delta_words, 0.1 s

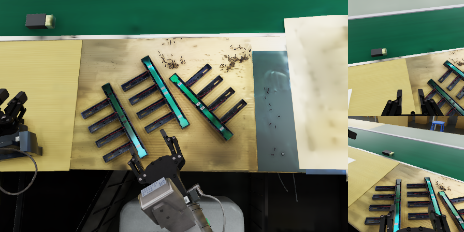R -79 493 39, -46 34 82, 87 0 49, 59. L -310 412 115, 15 56 81, 99 -2 -17, 28. Camera 612, -6 98 19, 100 6 0

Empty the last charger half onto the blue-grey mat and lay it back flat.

done
